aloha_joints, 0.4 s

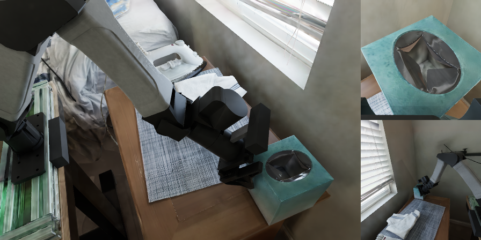R joints -29 133 68 25 8 7, 441 -261 52, 59 -49 -64, -64 -77 0, 51. Camera 253 -466 551, 17 65 -74, 91 -38 -13
[-0.498, 2.323, 1.179, 0.437, 0.146, 0.126, 0.69]

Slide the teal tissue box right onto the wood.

[-0.505, 2.363, 1.254, 0.378, 0.130, 0.109, 0.68]
